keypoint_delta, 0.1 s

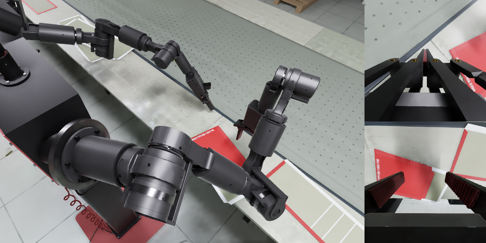R 261 773 467, 1 100 0, 71 0 -70, 86. L 145 851 733, 50 85 -12, 2 -16 -99, 0. Camera 893, 0 80 60, 100 0 0

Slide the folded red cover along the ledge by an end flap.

R500500500 L499509437505491484502496483
